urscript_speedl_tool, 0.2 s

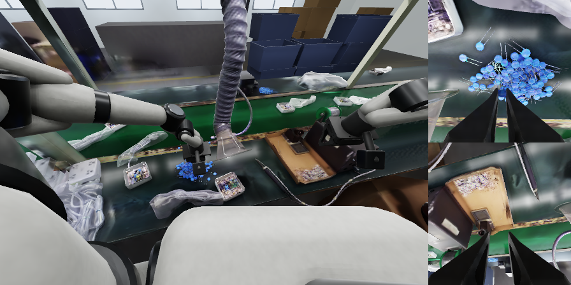R 355 303 291, 0 96 29, -100 0 2, 26. L -64 470 330, 0 100 0, -98 0 -20, 11. Base. Camera 529, 0 72 69, 100 -1 0

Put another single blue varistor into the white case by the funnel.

speedl(in_tool([0.000, 0.000, 0.000, 0.00, 0.00, 0.00]), a=5) # right
rq_move(181) # right
speedl(in_tool([0.256, -0.028, -0.002, 0.04, 0.04, -0.04]), a=5) # left
rq_move(243) # left
set_base([0.000, 0.000, 0.00])
